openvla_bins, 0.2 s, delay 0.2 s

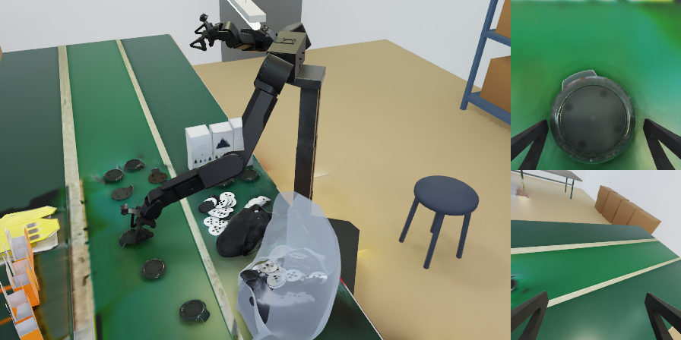R -282 -612 2089, -93 11 36, 14 -78 61, 99. L -462 244 1730, -54 79 29, -36 -53 77, 99. Base. Camera 1205, 0 -83 -56

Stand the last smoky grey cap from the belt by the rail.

128 128 128 128 128 128 252 124 129 129 129 128 128 255 128 128 128
